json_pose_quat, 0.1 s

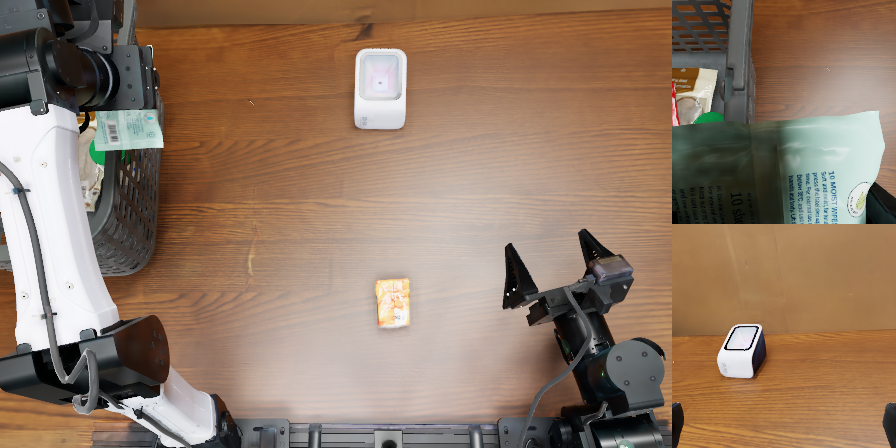R 241 -202 203, 97 22 -3, 22 -96 -16, 101. L 417 320 342, 54 5 -84, 2 -100 -4, 67. Camera 24 34 915, 34 5 -94, 0 -100 -5
{"right": {"position": [0.241, -0.202, 0.203], "rotation": [0.132, -0.718, -0.025, -0.682], "gripper": 0.101}, "left": {"position": [0.417, 0.320, 0.342], "rotation": [0.023, -0.960, -0.005, -0.279], "gripper": 0.067}}

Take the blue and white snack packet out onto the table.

{"right": {"rotation": [0.132, -0.718, -0.025, -0.683]}, "left": {"position": [0.412, 0.290, 0.332], "rotation": [0.014, -0.963, -0.013, -0.269], "gripper": 0.061}}
